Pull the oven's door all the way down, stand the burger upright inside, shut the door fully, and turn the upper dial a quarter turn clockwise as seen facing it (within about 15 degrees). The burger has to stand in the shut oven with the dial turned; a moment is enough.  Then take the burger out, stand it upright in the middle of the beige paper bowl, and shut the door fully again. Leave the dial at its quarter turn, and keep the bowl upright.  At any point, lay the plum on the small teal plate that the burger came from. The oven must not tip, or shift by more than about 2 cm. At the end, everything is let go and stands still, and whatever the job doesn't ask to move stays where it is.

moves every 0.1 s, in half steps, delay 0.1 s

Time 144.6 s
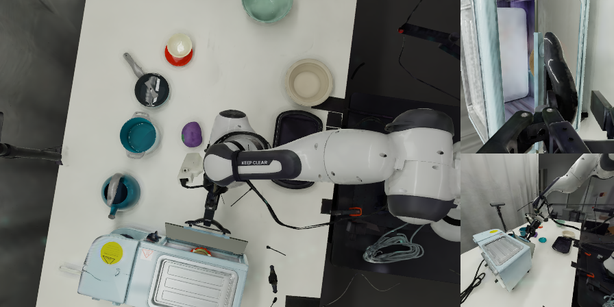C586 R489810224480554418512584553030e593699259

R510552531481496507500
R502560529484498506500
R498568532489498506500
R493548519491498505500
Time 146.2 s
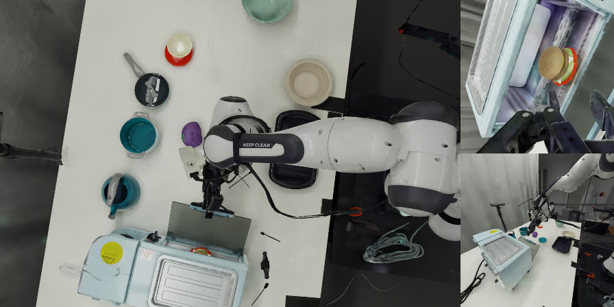C586 R487801226479550416472579554037e595698260

R510524456524468542505
R509546476524468542506
R509566491524468542500
R511576514523468541500
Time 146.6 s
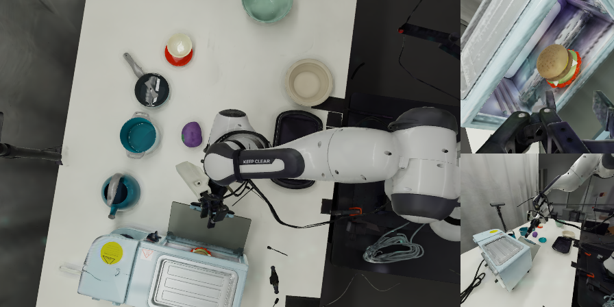C586 R488804220479555419449565556043e595697258

R511580527523466541500
R512580536522466539505
R510578540522466539505
R507576536520466538506
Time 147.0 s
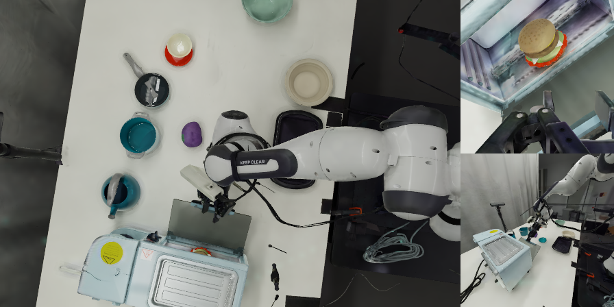C586 R489816224480559422429546553047e592700259

R505576531520466538500
R501572522517468534500
R497566516514470531500
R492542507510478520500
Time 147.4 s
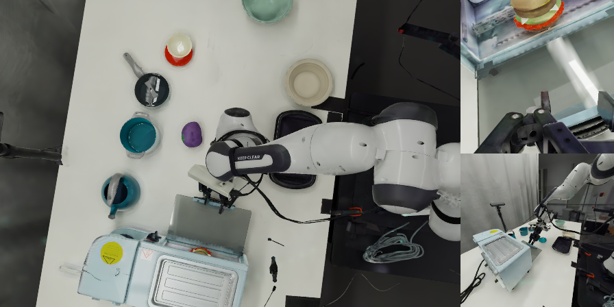C586 R492829229481563425414526543051e589704262

R488522503507486512500e485518504
R500500500500500500500
R500500500500500500500
hold
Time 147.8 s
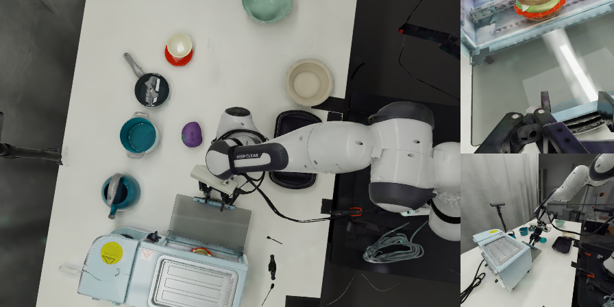C586 R492830230481563425412523542051e588705262

hold
hold
R500498496
R500498496
R498470486503490508537
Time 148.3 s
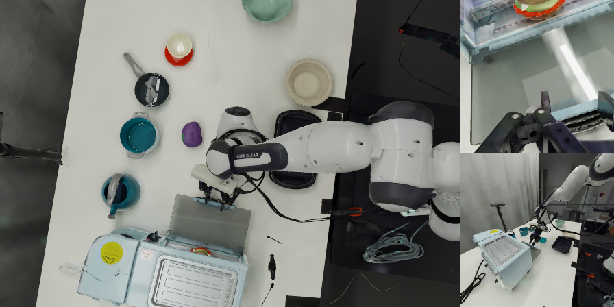C586 R492830230480563425412523542051e588705262

R496444476508478517537
R488432455509472524535
R483428437510472527526
R481444427509474524518
